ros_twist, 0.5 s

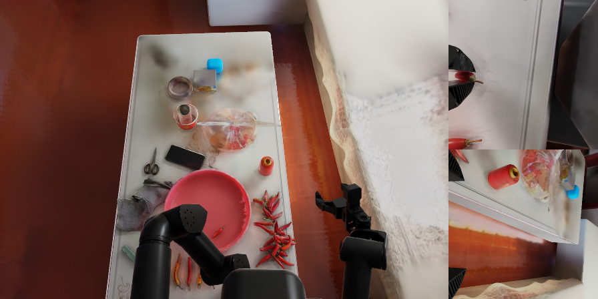R 480 -328 213, 79 23 -57, 27 -96 -1, 94. L 184 25 25, 0 -1 -100, -10 99 -1, 9. Camera 68 58 1440, 43 -1 -90, -3 -100 -1

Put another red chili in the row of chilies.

right_twist: {linear: {x: 0.000, y: 0.000, z: 0.000}, angular: {x: 0.00, y: 0.00, z: 0.00}}
right_gripper: {position: 0.094}
left_twist: {linear: {x: 0.001, y: 0.002, z: -0.010}, angular: {x: 0.01, y: 0.00, z: 0.00}}
left_gripper: {position: 0.021}
